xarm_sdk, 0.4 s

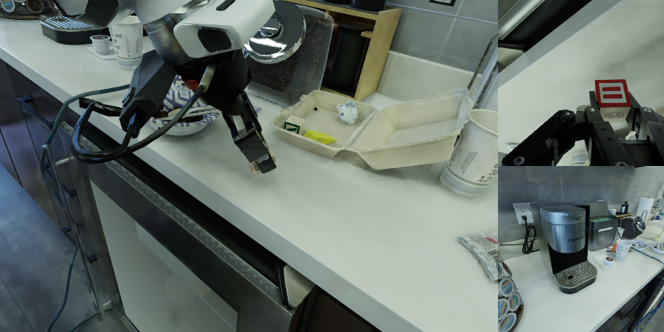R 518 -459 55, 40 -31 -86, 64 77 2, 30. Camera 206 -681 299, 65 51 -57, 66 -74 9
arm.set_servo_cartesian([518.1, -459.4, 55.0, 178.9, 30.5, 139.6])
arm.set_gripper_position(287)

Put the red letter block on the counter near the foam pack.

arm.set_servo_cartesian([514.2, -465.7, 29.7, 179.7, 32.0, 139.9])
arm.set_gripper_position(3)
